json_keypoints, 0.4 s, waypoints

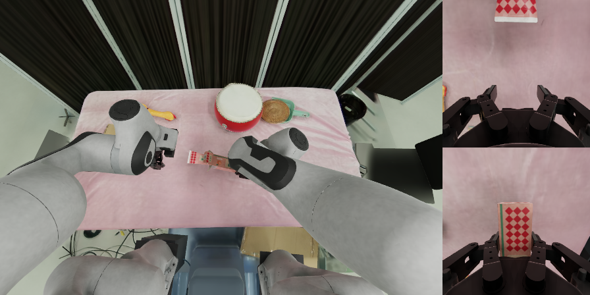R 373 -58 111, 1 39 -92, -100 3 0, 44. L 380 243 155, 0 0 -100, -100 1 0, 68. Camera 154 6 857, 37 2 -93, 8 -100 1
{"right": {"points": [372.2, -104.7, 221.3, 404.9, -59.1, 110.5, 340.8, -57.4, 110.8]}, "left": {"points": [379.7, 242.9, 275.2, 335.7, 243.6, 155.2, 423.6, 242.3, 155.2]}}

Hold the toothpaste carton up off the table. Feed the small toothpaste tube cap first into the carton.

{"right": {"points": [372.0, -130.1, 214.9, 385.8, -58.8, 118.7, 361.7, -58.3, 118.6]}, "left": {"points": [379.9, 247.0, 276.2, 335.7, 247.7, 156.3, 423.9, 246.4, 156.2]}}
